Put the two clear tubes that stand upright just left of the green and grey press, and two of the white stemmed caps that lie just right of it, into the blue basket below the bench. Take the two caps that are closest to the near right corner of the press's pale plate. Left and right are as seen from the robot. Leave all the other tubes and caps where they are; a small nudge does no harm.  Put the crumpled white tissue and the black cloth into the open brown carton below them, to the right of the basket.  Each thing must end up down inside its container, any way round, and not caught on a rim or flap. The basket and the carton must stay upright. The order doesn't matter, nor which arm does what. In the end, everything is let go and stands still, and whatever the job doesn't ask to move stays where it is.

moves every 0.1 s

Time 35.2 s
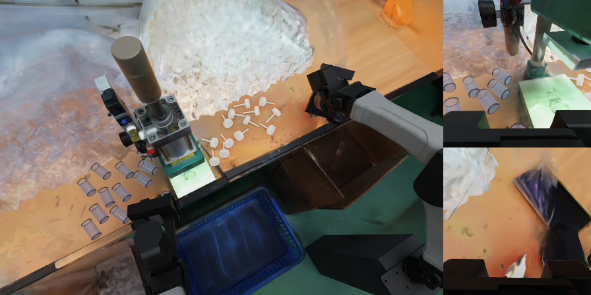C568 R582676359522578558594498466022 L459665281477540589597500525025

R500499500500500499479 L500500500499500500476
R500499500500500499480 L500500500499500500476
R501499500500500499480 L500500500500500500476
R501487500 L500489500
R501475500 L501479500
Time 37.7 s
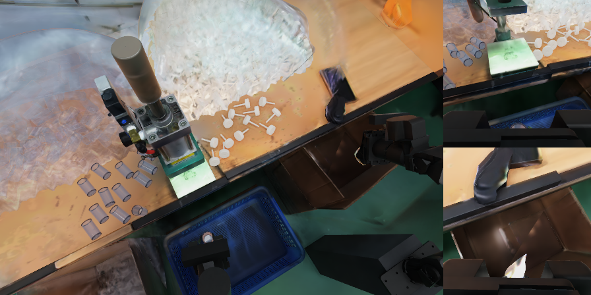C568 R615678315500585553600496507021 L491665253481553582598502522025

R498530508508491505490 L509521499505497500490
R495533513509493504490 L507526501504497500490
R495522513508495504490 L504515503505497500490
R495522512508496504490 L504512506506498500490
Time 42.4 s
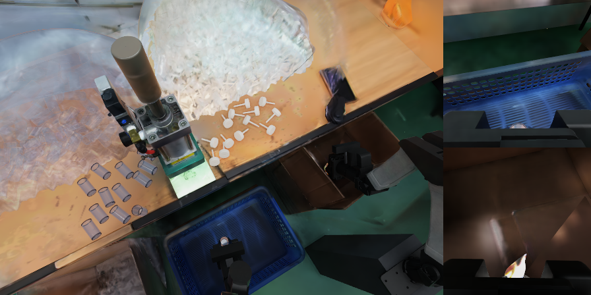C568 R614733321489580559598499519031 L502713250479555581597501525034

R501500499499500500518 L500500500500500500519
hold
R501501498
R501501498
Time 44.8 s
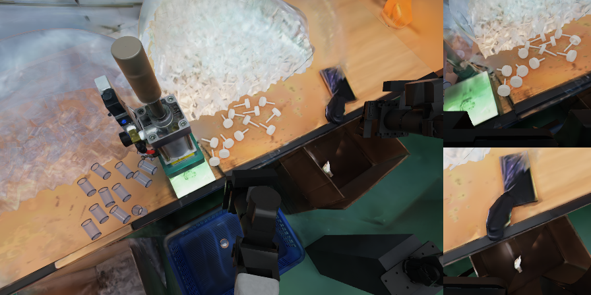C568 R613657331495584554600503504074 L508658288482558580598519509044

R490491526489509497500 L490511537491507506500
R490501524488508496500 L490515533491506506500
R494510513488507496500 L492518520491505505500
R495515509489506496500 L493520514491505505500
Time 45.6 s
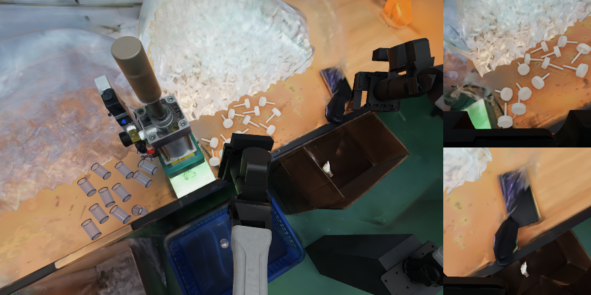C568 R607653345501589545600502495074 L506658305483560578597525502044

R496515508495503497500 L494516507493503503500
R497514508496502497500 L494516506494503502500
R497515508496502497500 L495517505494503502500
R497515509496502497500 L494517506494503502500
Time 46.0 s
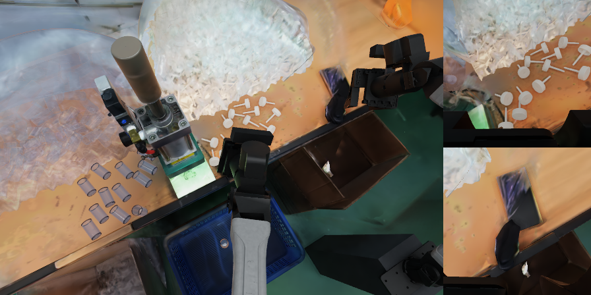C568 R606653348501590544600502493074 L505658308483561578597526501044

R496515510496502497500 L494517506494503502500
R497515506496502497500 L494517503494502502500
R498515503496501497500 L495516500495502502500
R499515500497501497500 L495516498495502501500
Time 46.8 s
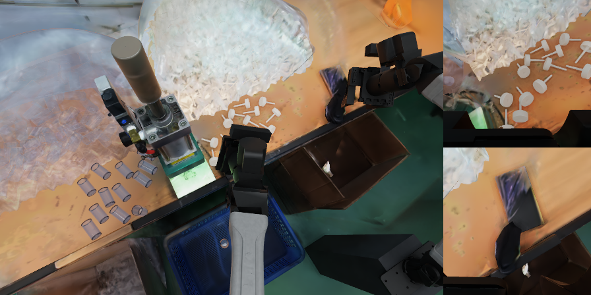C568 R605655349504591541600500491074 L504661310483563576596527499044

R500509502 L498510499497501501500
R500503502 L500503500
R501498502 L501499501
R500497502 L501496501
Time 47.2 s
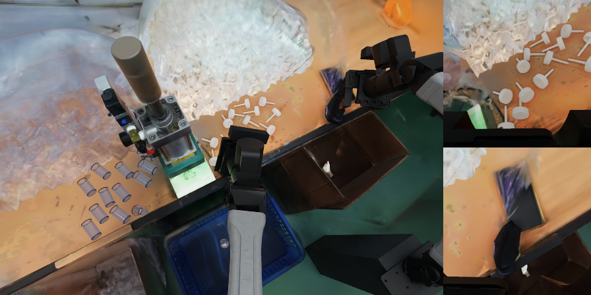C568 R605658349505592540600499491074 L504663309483565574596528497044

R500497502 L501496501
R500497502 L501497501
R500497502 L501497501
R499498502 L501497501
R499498502 L501497501
R499498502 L501497501
R499498502 L501497501
R499498501 L500497501
L500497501
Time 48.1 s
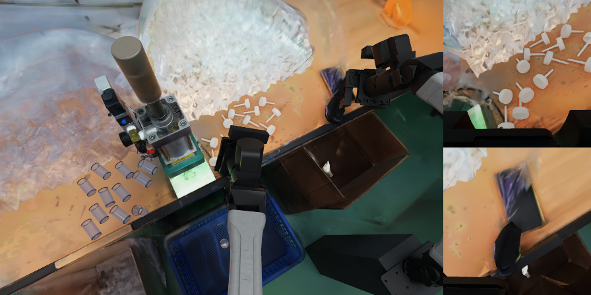C568 R605657350504591541600499491074 L504663309484565574596528497044

L500497501
L501497501
R496508511 L500503510
R492516523 L498508519
R492518523 L498510519
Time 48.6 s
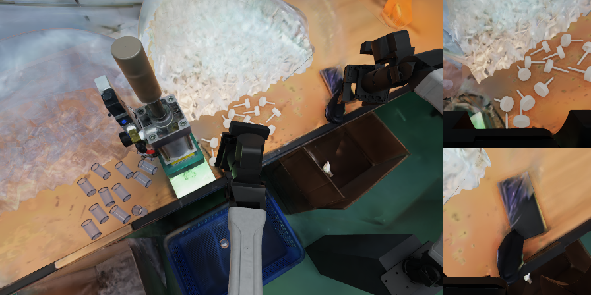C568 R603657355503590544600500491074 L504660314484561577596528498044

R493528521497500499500 L497522515
R494531515495500498500 L496529511495500500500
R494526515496500498500 L495529509494500500500
R497527505495500498500 L494529502494500500500
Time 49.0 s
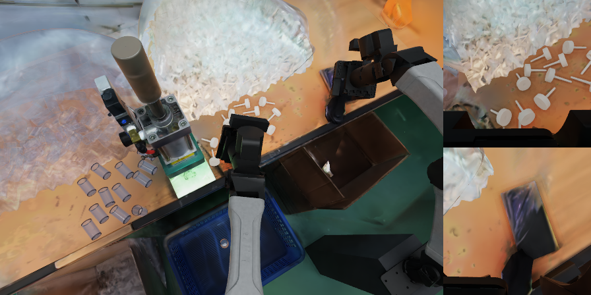C568 R601663363503589545600501491074 L504663320484560578596527499044

R500527495495500498500 L493528496494500500500
R502527491495500498500 L493527494495500501500
R502524492495500498500 L494526494495500501500
R502519494496500499500 L495528494495500501500
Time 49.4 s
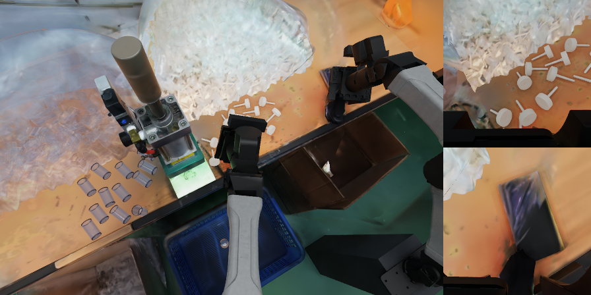C568 R601669362504591542600500492074 L504665320484561578596527499044

R501515497 L495528494495500500500
R501518497 L495530493495500500500
R501521494497500499500 L495531493494500500500
R501522494497501499500 L494531493494500501500
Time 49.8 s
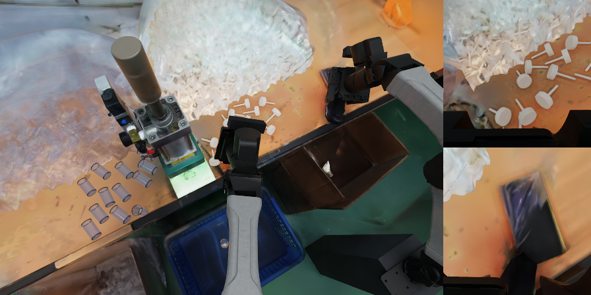C568 R601671363504590543600500492074 L503667320484561578596527499044

R501521494497501499500 L494529493495500501500
R501515495 L495528493495500500500
R501512496 L495527493495500500500
R501511495 L495523494495500500500
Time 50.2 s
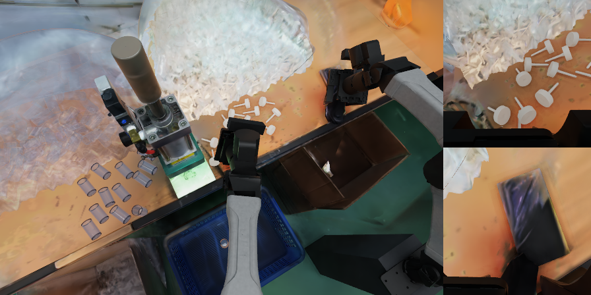C568 R601672363504590543600500492074 L503668319484561577596527499044

R502511494497500499500 L495522494496500500500
R502512493497500499500 L496522494495500500500
R502512493497500499500 L496522494495500500500
R502510493497500499500 L496520494495500501500
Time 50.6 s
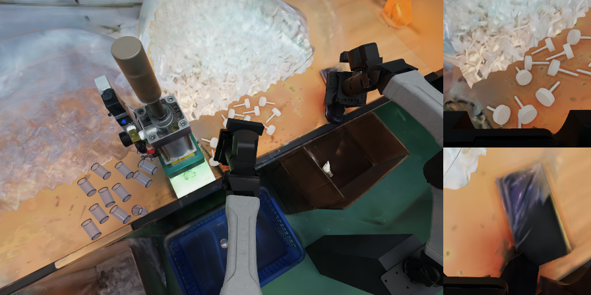C568 R601675362504591541600499492074 L503670319484562577596527498044

R501503497 L497516495496500501500
L499510496
L500503498
hold
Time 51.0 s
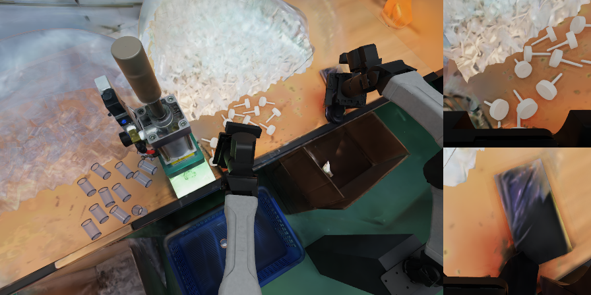C568 R601676362504591541600499492074 L502674318483564575596528498044

L501497500
L501498500
L501498500
L501497500
L501498500
L501498500
L501498500
L501498500
L500498500
R500499500500500500460 L500498500500500500460
R500499500500500500460 L500498500500500500460
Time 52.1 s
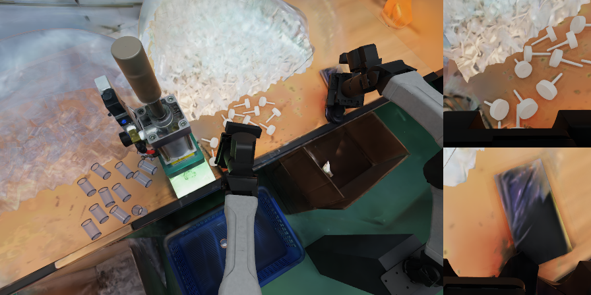C568 R601676362504591541600499492057 L502674318483564575596528498030

R500499500500500500460 L500498500500500500470
R501500499500500500460 L501498500500500499472
R501500499500500500460 L500498500500500499472
R501500499500500500460 L501498500500500499472
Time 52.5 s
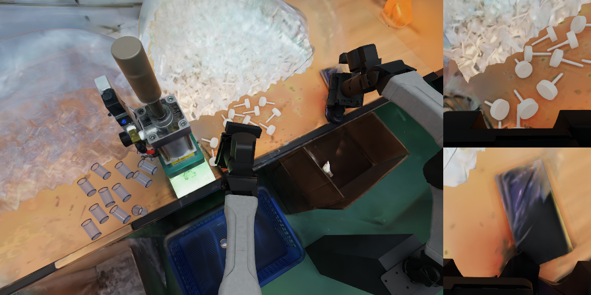C568 R601676362504591541600499492054 L502674318483564575596528498029

L501498500
hold
hold
hold
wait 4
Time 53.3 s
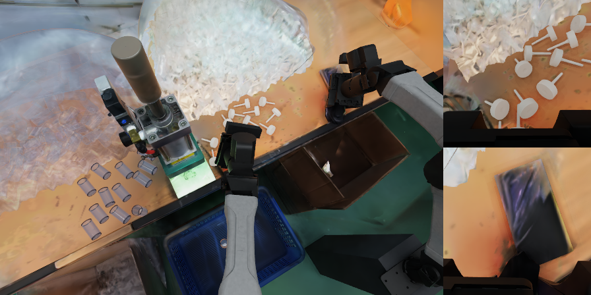C568 R601676362504591541600499491054 L502674318483565574596528497029

hold
hold
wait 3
R500489499 L497489501
R500478499 L493479502
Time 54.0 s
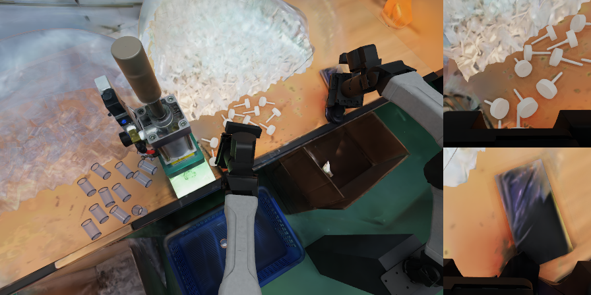C568 R601675362504591541600499491054 L502674317484566574596528497029

R502463494 L490467503
R504450489 L486456505
R512457480502497500490 L494457493
R519464472505493501490 L504464479
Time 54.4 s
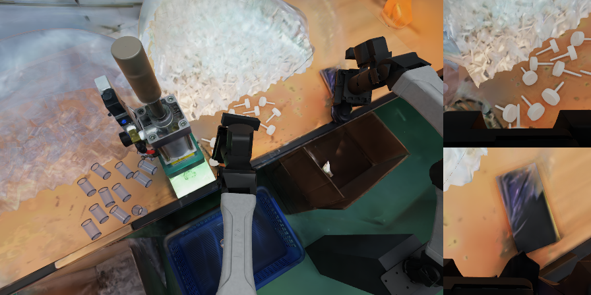C568 R603666356505592539600498493054 L500664318484565574596526498029

R522474471506491501490 L512472469
R523484480509490502490 L514481464501498502490
R521491491511489503490 L517487463503497502490
R520495490512488504490 L517493461504497501490
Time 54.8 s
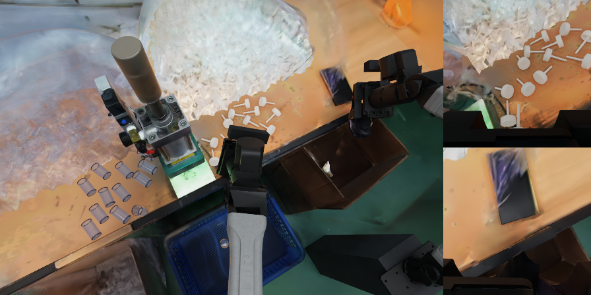C568 R612663342503592540600497500054 L504661304484568571596527496029

R512493498511490504490 L510492475505496501490
R511491500512489504490 L508489478507496501490
R512491500513489504490 L509485478509495501490
R517496491513488504490 L510487468508495501490
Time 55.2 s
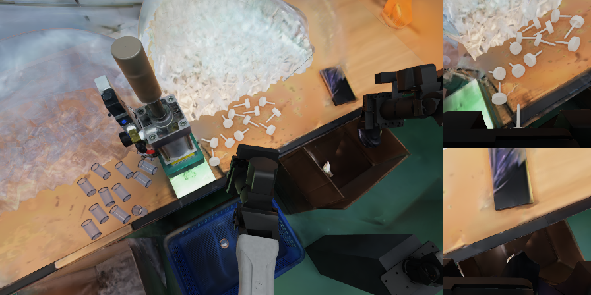C568 R618664335498590544600498509054 L509662293482569570596527497029

R514495495510490503490 L506486477508495501490
R512500500511490503490 L510487479508496501490
R510506504512488503490 L510491476508495501490
R512514497512487504490 L510497467507495501490
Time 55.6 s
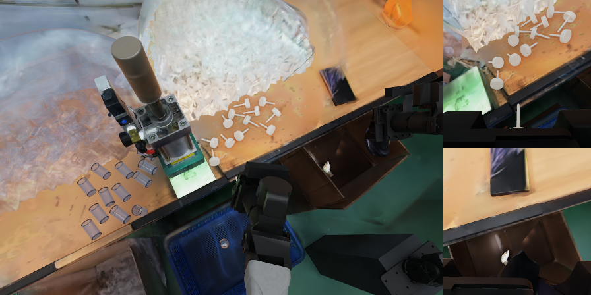C568 R624668328493588547599500516054 L513661282481568571596528500029

R510509500509490503490 L508496475506495501490
R506511508510491503490 L507500478507495500490
R503514515512491503490 L506504478507494500490
R503522512512491503490 L507512469506494500490
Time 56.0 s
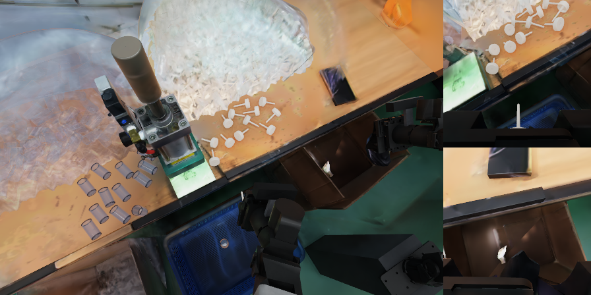C568 R628676324488587548597501523054 L516664272479568570596528502029

R504517511510493502490 L504508478506495501490
R501518517510494502490 L505512483507495500490
R499522523510494502490 L503516487508495500490
R498532522509495502490 L502524484508494500490
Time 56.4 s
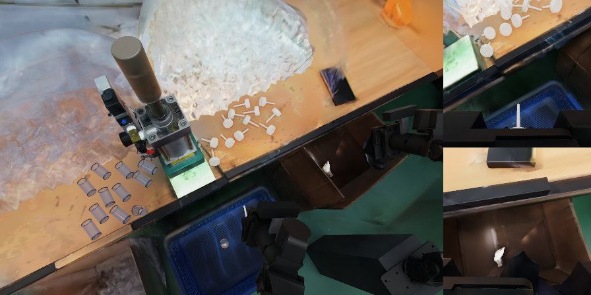C568 R629683324485584552596500527054 L518672263477568569596529504029

R499529516506496502490 L500517489507495500490
R499530515505496502490 L501520494507495500490
R499528519507496502490 L501524499508495499490
R499533522508496502490 L499535497507495500490
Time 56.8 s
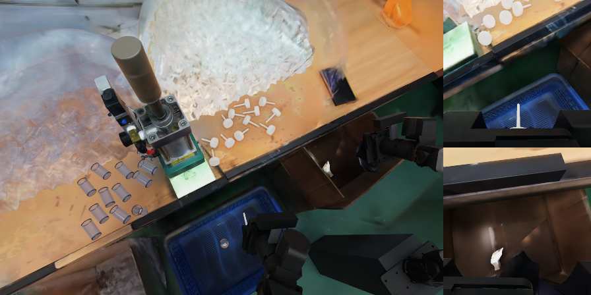C568 R629694324483584552595500530054 L519678260475566571596528508029

R499528517506497501490 L498534496505496501490
R498529516506497501490 L498538495504496501490
R498529519507497502490 L498536497505496500490
R498535520507497502490 L499541498506496500490
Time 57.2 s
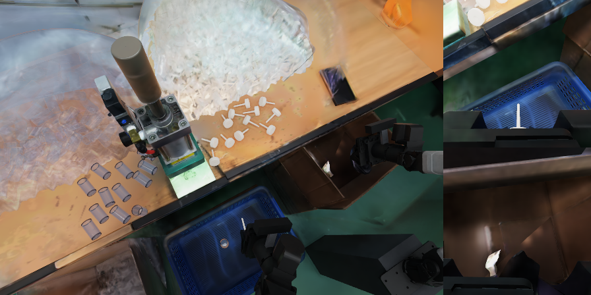C568 R629705326483583552595500531054 L519691257473566570595529510029

R498528516505497502490 L498533497505496500490
R498528515505498502490 L498534497505496501490
R498529518506498502490 L498533498506496500490
R498534519507498501490 L498537499506496500490
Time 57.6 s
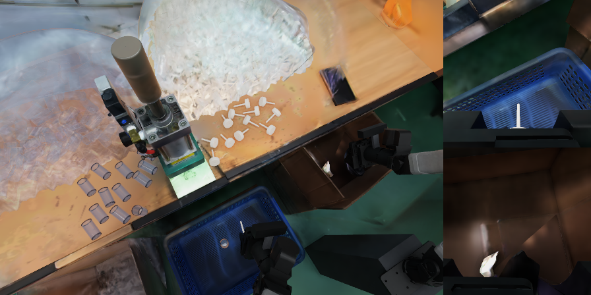C568 R628715325482584552595501532054 L519702255471566569595529512029

R498529517505498501490 L497532495505497500490
R497522521507498501490 L497528496505497501490
R497514527509498501490 L498521499506497500490
R497513529509498502490 L499519501506497500490
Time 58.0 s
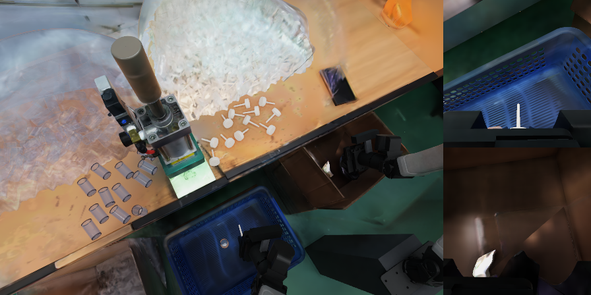C568 R628724325482584551595501533054 L518712253470566568595529514029

R497513524507498501490 L498517499505497500490
R496513520506498501490 L498514499505497501490
R496511517505498501490 L498511500504498501490
R497510516505498501490 L498510500504498501490
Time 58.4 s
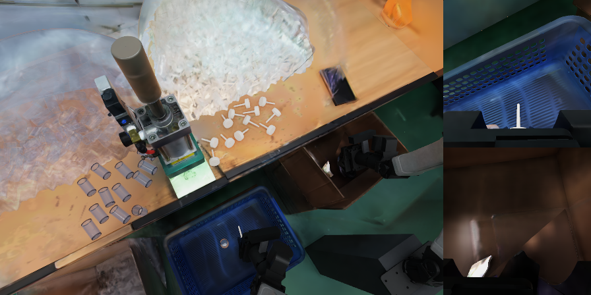C568 R628728327482583553595500533054 L518717252469566569595529515029

R497509516505499501490 L498509500504498501490
R497509516505499501490 L498510500504498501490
R497510516505499502490 L498510500504498501490
R498508515504499502490 L498507501504498501490
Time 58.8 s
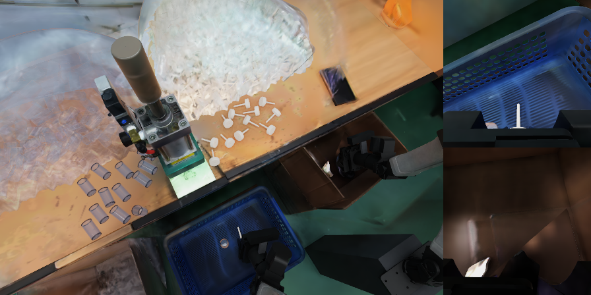C568 R628730328482583553595500533054 L518720251468566568594529516029

R498505515504499501490 L498503502504499501490
R497503514504499501490 L499500503504499501490
R496502514504498501490 L499500503504499501490
R497503513504499501490 L498500502503499501490
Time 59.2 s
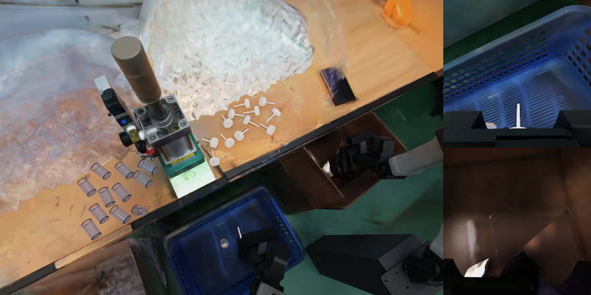C568 R628730328482582554595500533054 L518720251468565569594528516029

R498503513504499501490 L498501502503499501490
R498502511503499501490 L498501501
R498501506 L498501500
R498500502
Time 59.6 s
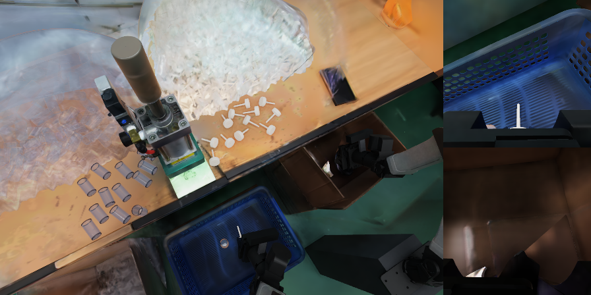C568 R628731331481581556594499533054 L518720252468563570594528518029

hold
L499501498
R500501498 L499501497
L499502497
L499502497
L499501498
L500501498
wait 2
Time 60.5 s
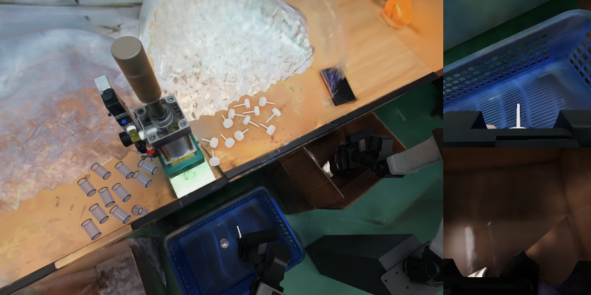C568 R628731331480580556594500534054 L518720252467563571594528518029

R500501499500500500519 L500501499499500500520
R500501499500500500519 L500501499499500500520
R500501499500500500518 L500501499499500500520
hold
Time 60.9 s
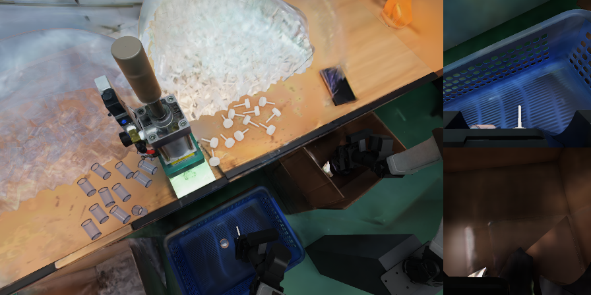C568 R628731331480580556594500534072 L518720252467563570594528518050

hold
hold
hold
hold
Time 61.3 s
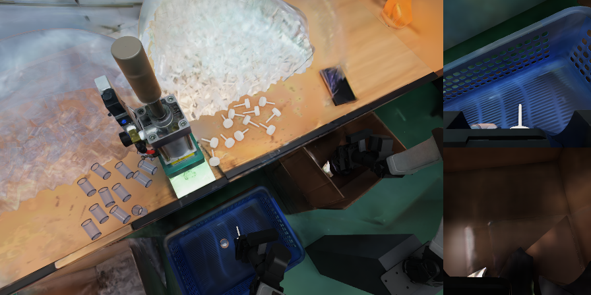C568 R628731331480580556594500534071 L517720251467564570594529518049

R503481493 L500487500
R507462487 L499474498
R509440483 L497459498
R511424489 L496446502503500498500
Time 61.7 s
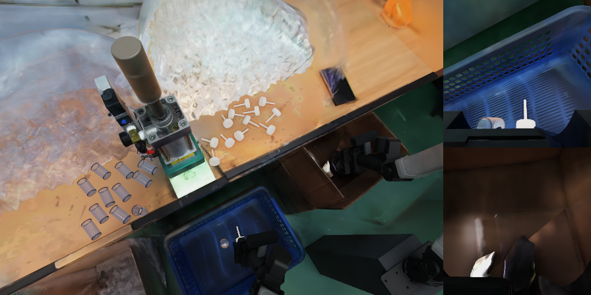C568 R629722326480581555594500534071 L516715249466565568594530517049

R509420493503500501463 L493443506505499497500
R505426485499499501463 L488448503504499497500
R486441474495494503476 L478455499501497498500
R468452465492490504500 L473459497500497498500
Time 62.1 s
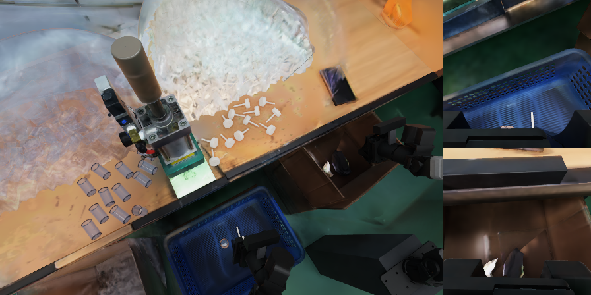C568 R629696328478575562593498536031 L513698251467562571594526522049

R459468462490488505510 L475464498
R455477463490488505500 L479468498500499498500
R459482467491490505500 L482473498
R474488474492495504500 L488482497
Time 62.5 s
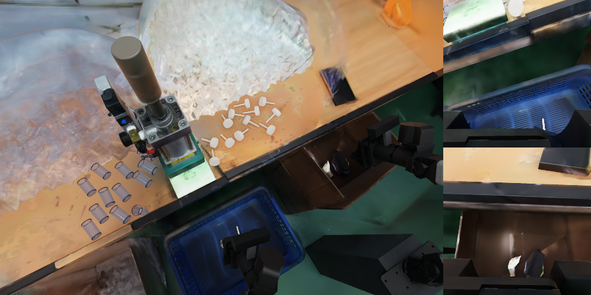C568 R615687320467577554587503549035 L506689252465561571594523526049

R475484478494495504500 L488481497499500499500
R472480480495494505500 L487478497500500498500
R465474481497493505500 L484472500502499498500
R472477487498495505500 L487475502503500498500
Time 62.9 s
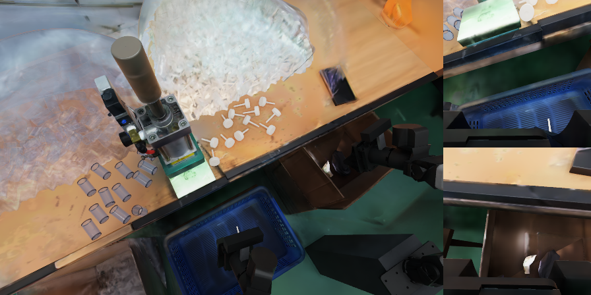C568 R606684315460578548582507557035 L502684251464562570593522528049

R471474489499495505500 L487475502502500498500
R469472490499495505500 L487475502502500498500
R465468489499494505500 L484470503502499498500
R471471493500495505500 L489472506504500498500
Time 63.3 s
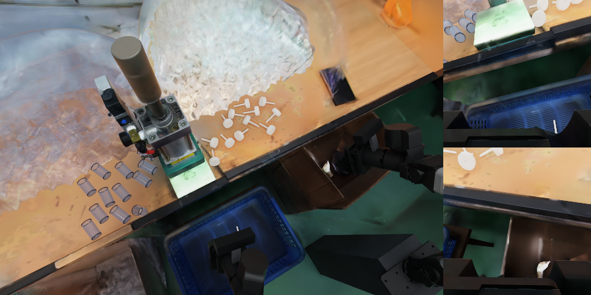C568 R596679311454577544577510564035 L497679250464563569593521530049

R471471492499495505500 L489469508504500498500
R470472490498495505500 L488469507504500498500
R464470488498493505500 L484465507504499497500
R471473490499495505500 L487469507505500498500
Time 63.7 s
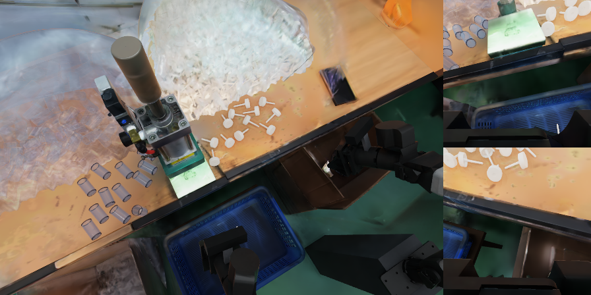C568 R586674309448576539570513570035 L493673251463563569593519533049

R470473491499495506500 L487470508505500498500
R468474491499495506500 L486471507504500498500
R462472491499493506500 L481469507504500498500
R468476493499494505500 L485471507504500498500
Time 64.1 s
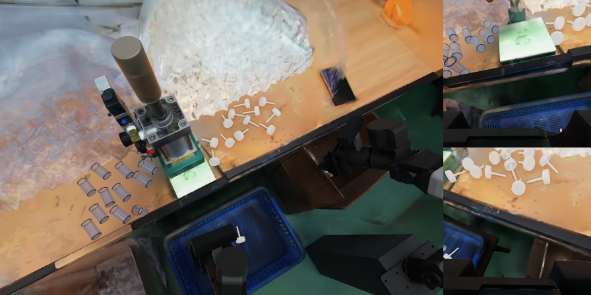C568 R576668307441572535564515576035 L487668251463563568592516535049

R468480494498494505500 L485470508505500498500
R467486494496494504500 L484471509505500498500
R461488493496493504500 L478470509505500498500
R469489493496494503500 L483473508505500499500
